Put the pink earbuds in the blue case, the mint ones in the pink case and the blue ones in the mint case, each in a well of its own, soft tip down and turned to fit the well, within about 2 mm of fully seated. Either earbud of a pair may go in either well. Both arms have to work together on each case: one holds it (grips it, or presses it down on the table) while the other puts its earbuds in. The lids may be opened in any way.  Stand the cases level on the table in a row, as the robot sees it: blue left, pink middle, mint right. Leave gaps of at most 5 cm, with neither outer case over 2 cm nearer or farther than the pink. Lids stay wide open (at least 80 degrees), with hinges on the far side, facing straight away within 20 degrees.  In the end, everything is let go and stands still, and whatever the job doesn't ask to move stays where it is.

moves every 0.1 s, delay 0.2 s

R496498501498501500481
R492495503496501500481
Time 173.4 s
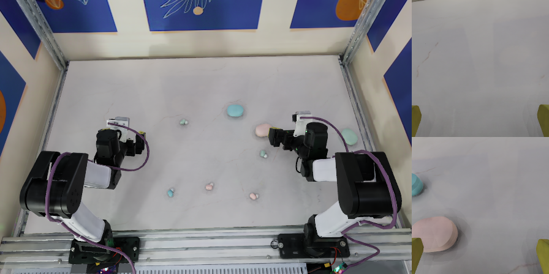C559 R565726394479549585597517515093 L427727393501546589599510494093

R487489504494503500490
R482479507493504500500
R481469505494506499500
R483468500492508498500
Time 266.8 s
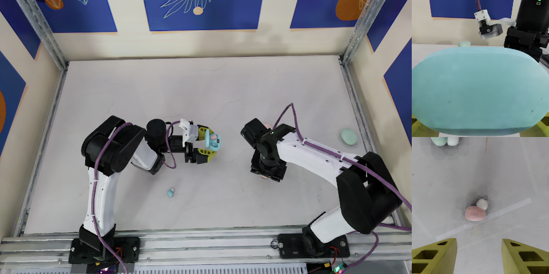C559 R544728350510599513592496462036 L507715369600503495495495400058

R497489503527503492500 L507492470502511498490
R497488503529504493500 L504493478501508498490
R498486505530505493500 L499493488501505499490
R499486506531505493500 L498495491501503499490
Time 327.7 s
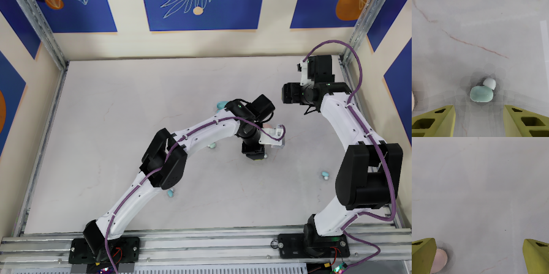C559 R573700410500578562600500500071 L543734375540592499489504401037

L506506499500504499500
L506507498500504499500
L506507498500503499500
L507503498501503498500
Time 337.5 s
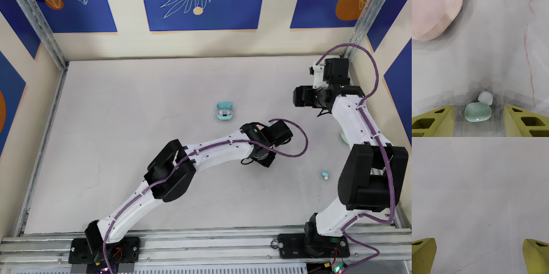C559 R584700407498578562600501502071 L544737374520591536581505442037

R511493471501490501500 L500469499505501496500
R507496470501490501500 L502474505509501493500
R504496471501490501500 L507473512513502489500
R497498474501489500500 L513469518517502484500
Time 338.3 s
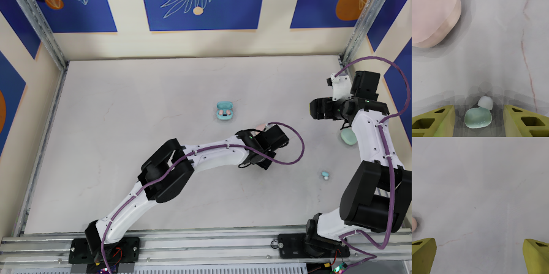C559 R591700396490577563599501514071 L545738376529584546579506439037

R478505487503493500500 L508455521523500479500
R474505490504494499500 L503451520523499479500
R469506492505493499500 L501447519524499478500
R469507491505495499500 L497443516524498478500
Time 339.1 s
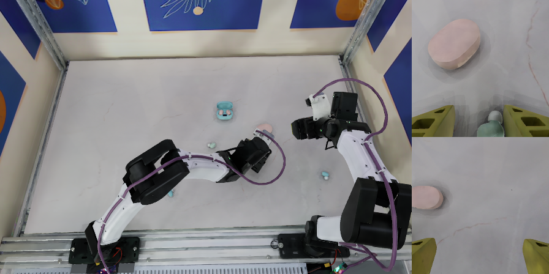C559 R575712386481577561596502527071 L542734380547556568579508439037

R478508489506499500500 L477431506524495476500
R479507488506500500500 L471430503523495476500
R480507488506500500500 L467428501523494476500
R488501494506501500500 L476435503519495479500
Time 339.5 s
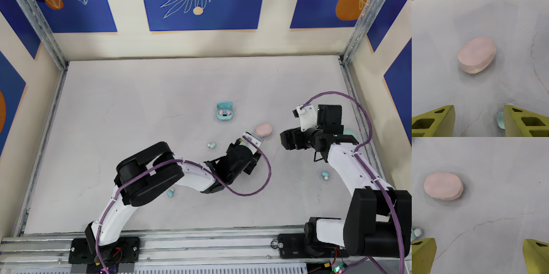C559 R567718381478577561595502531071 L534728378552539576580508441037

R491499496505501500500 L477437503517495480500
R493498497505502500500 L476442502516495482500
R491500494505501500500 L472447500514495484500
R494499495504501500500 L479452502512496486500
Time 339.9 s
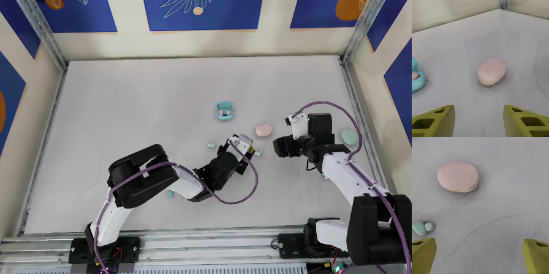C559 R563721378477575562594502533071 L528720377553523582583507444037

R496498496504501500500 L481454502511496486500
R496497497504501501500 L481457502510496487500
R494499495504501501500 L479460500509496488500
R495498496504501500500 L481461501508497489500
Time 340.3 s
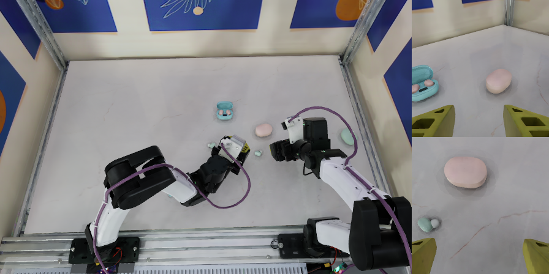C559 R561723376477575562594502534071 L524716376553514584584506446037

R495498496504501500500 L483463501507497489500
R496497497504501500500 L484465502506497490500
R496498496504501501500 L484467502506497491500
R497498496504501501500 L486469502505498491500
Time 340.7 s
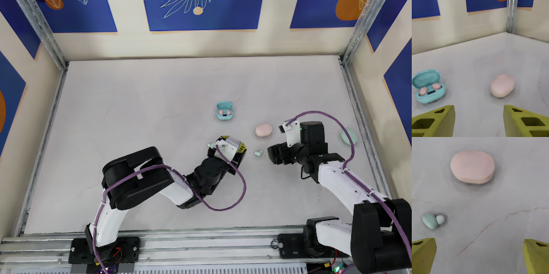C559 R559724375476575562594502534071 L522713375552510585585505447037

R497497497504501500500 L487470503505498492500
R498495499504501500500 L488472503505498492500
R498494500503501500500 L489473503504498493500
R500494500503501500500 L489473503504498493500
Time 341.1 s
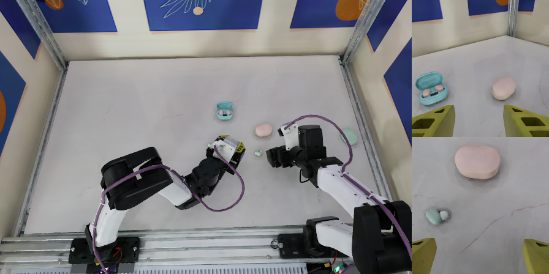C559 R558726373475574562594502535071 L521712375552508585585504448037

R500495500503501500500 L489474503504498493500
R500494500503501500500 L491476503504498493500
R500495500 L495484501503499495500
R500495500 L498494500
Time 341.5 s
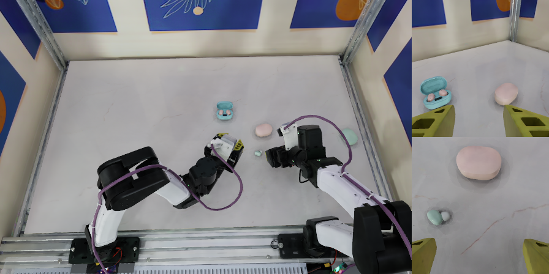C559 R558725373476574563594501535071 L519707376551503586586502449037

R500498500
hold
hold
hold
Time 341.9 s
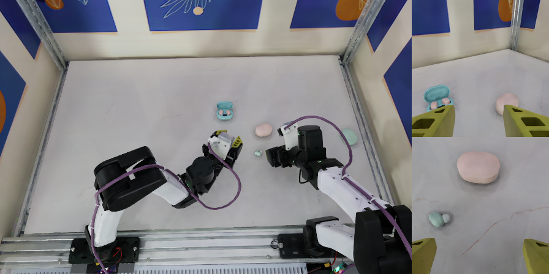C559 R558724373476572565594501534071 L518705376551501586586500449037

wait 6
R497496510502502500500
R493493519503503501500
R488488532505506501500
R486483543507508502500
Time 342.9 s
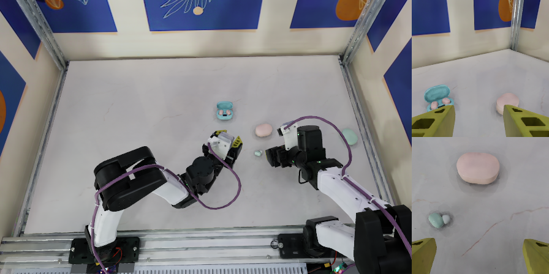C559 R557724374476572565594500534071 L518705376551501586586500449037

R488478542509508502500
R489481542510509503500
R490488538509508503500
R490493535507507503500
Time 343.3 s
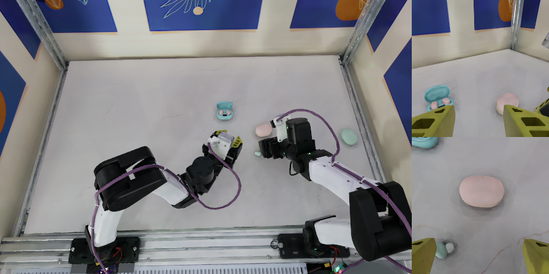C559 R552722383479569569596500529071 L518705376551501586586500449037

R493496530507505502500
R495496526506504502500
R496498523505503501500
R497499520504502501500
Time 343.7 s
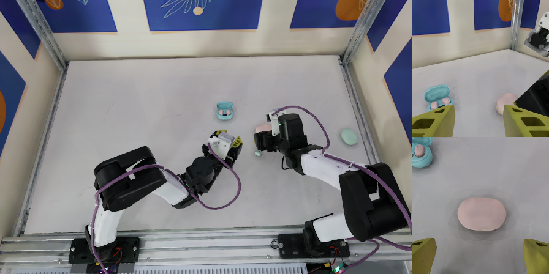C559 R550725389481567572597500524071 L518705376551501586586500449037

R497498519504501501500
R497496517504501501500
R497497516503501501500
R498499516503501500500
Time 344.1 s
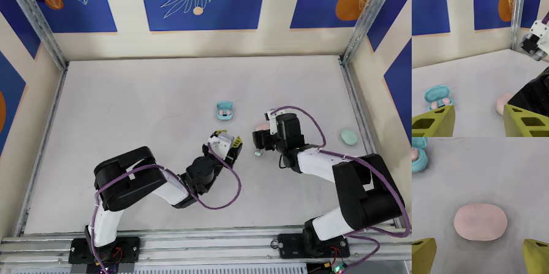C559 R549727391482566573597501524071 L518705376551501586586500449037

R498501516
R498500514
R499497513
R499494512
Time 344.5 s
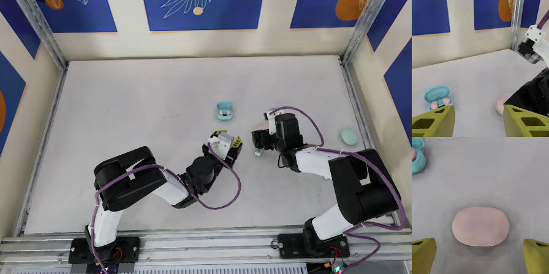C559 R549729393482565573597501523071 L518705376551501586586500449037

R499495511
R499496511
R499496511
R499497509
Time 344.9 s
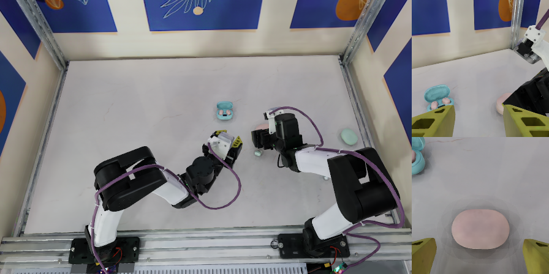C559 R549728393482565574597500523071 L518705376551501586586501449037

R500498505
R501500502
hold
hold
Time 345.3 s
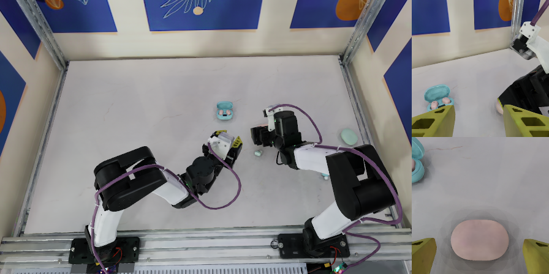C559 R548727396482563575597500523071 L518705376551501586586501449037

hold
hold
R500504502
R499509504
R499509504
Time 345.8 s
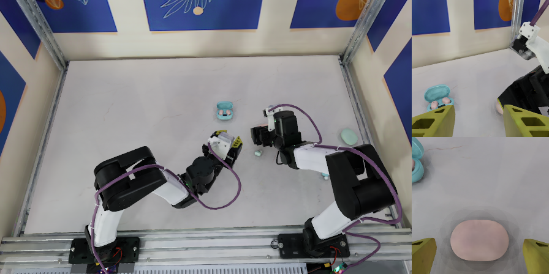C559 R548727396482564575597500523071 L518705376551501586586501449037

R500508505
R499504505
R499505506501501501500
R499504504
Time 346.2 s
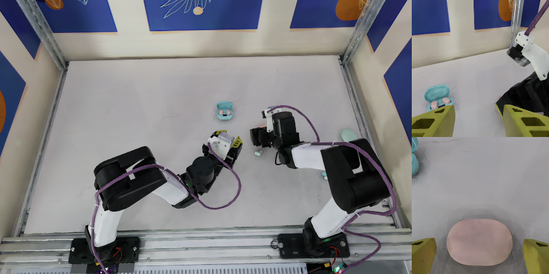C559 R548731397482564574597500523071 L518705376551501586586501449037

R500504504
R500505504
R500506504
R500505503
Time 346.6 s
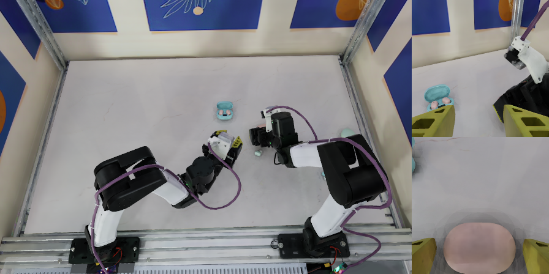C559 R548733398483564575597500523071 L518705376551501586586501449037

R500501502
hold
hold
hold
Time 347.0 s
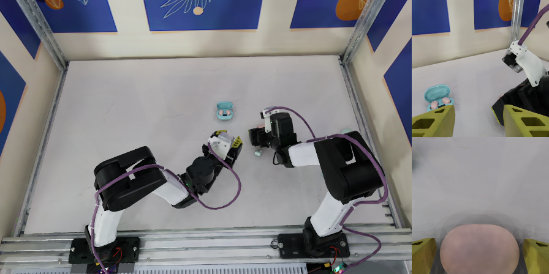C559 R548734399483564575597500523071 L518705376551501586586501449037

hold
R500500500500501500495
R500500499500501500495
R500500499500501500492
R500501499500500500492
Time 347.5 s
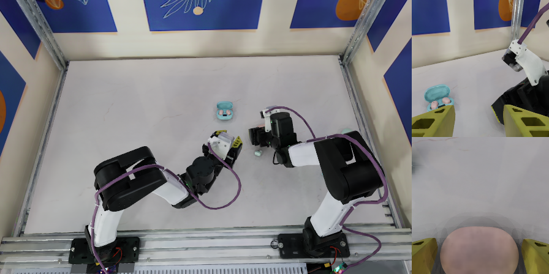C559 R548734399483564575598500522067 L518705376551501586586501449037

R500501499500500500492
R500501499500500500492
R500501499500500500492
R500501499500500500495
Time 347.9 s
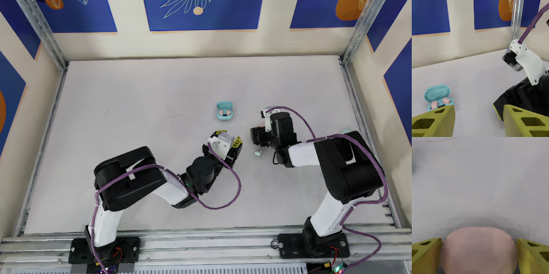C559 R548734399483564575598500522060 L518705376551501586586501449037

R500501499500500500506
hold
hold
R500502498
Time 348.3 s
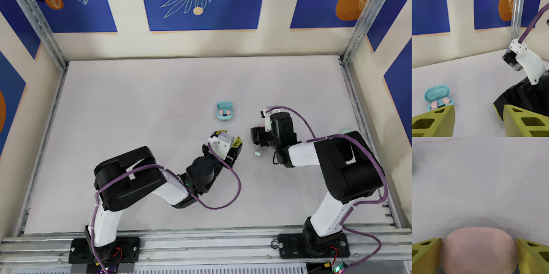C559 R548734399483563576598500522060 L518705376551501586586501449037

R500502498
R500502498
R500502498
R500502498
R500502498
R500502498
R500502498
R500502498
R500502499
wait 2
R500490499 L500500500500500500538
R500479499 L500500500500500500538
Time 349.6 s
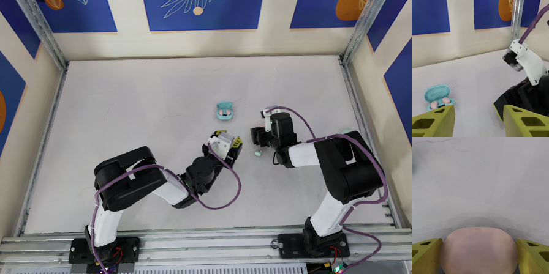C559 R548734399483563576598500521060 L518705376551501586586501449037

R499471500498496499500 L501502504500503500519
R497462503497493497500 L502502509500506500500
R493464507496486495500 L502504515500511501500
R491472506494480492500 L505506517500517501500
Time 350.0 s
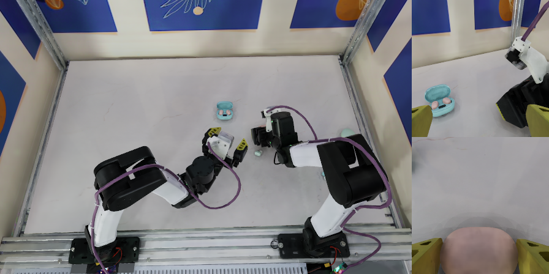C559 R548730398484565574598499522060 L517705378551501586586501449075

R491484501491476490500 L507508516500522501500
R493490498489474489500 L509510514500525501500
R493492496489472491500 L510512510500527501500
R493495494489471492500 L509512507500528500500
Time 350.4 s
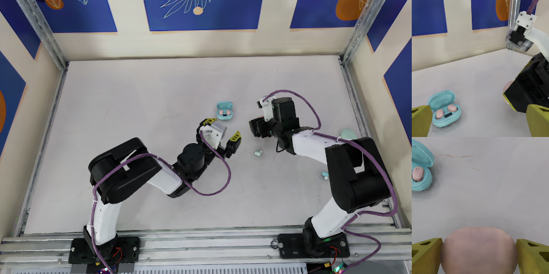C559 R545723402476569568592494539060 L514706386560502580580501440075

R493496490489469494500 L506508504501529499500
R492492488490468496500 L503505501501530498500
R489487487491468499500 L498503498502530498500
R487484485492468501500 L495502495503530497500
